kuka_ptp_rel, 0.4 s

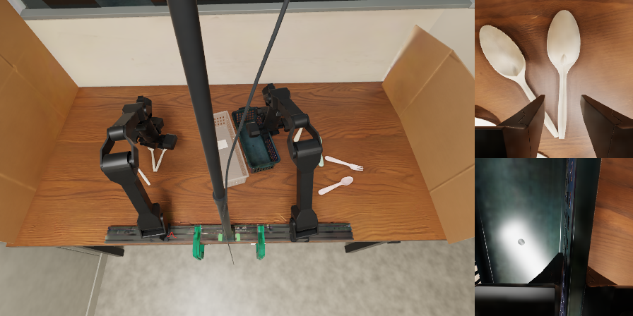R joints 11 123 98 -66 -8 -5, 393 -150 62, -4 12 -99, 27 -95 -13, 1. L joints 9 109 76 -56 0 21, 343 309 59, 2 0 -100, -19 -98 0, 32. Camera -171 -39 915, 48 1 -88, 1 -100 -1

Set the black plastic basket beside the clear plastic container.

R: PTP_REL {A1 0.21, A2 0.11, A3 -0.60, A4 0.77, A5 0.00, A6 0.21}
R: GRIP(0.0)
L: PTP_REL {A1 0.01, A2 0.47, A3 -2.10, A4 2.59, A5 0.00, A6 -0.40}
